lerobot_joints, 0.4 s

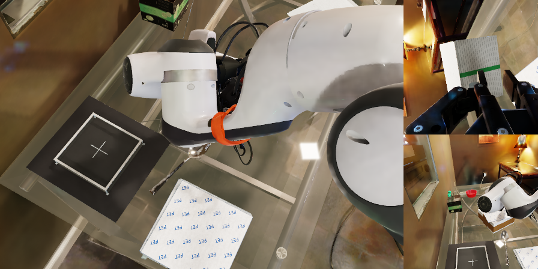R joints -17 43 43 -108 -96 88 55, 642 1 146, 33 -85 -40, -11 39 -92, 27. Camera 151 201 801, 45 -6 -89, -3 -100 6
{"j1.pos": -16.6, "j2.pos": 43.0, "j3.pos": 43.3, "j4.pos": -108.5, "j5.pos": -95.6, "j6.pos": 88.3, "j7.pos": 54.9, "grip.pos": 31}

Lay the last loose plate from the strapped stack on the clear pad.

{"j1.pos": -21.5, "j2.pos": 44.0, "j3.pos": 37.2, "j4.pos": -104.7, "j5.pos": -110.8, "j6.pos": 101.9, "j7.pos": 46.5, "grip.pos": 31}
